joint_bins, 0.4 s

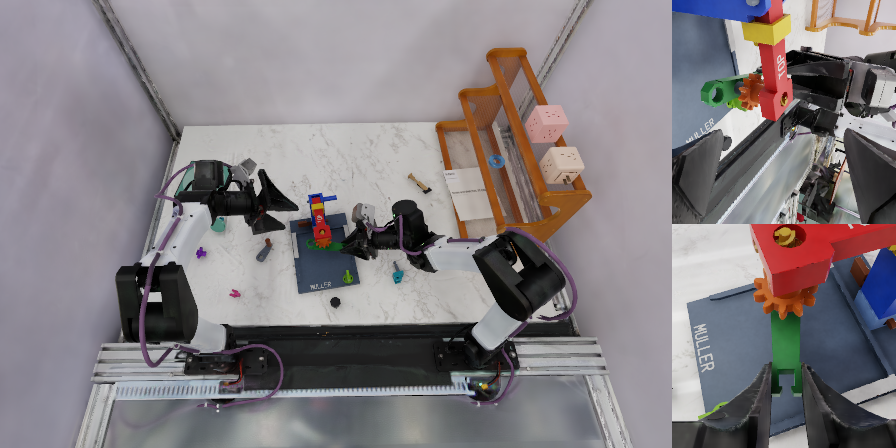R joints 33 95 37 33 -44 -17, 264 9 90, 15 95 -28, 99 -16 -2, 20. L joints 0 84 60 -33 57 -30, 300 154 190, 30 -84 -46, 4 -47 88, 86. Camera -167 28 953, 50 0 -87, -1 -100 -1

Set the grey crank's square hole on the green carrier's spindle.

126 133 128 132 130 130 0 128 128 128 128 128 128 254
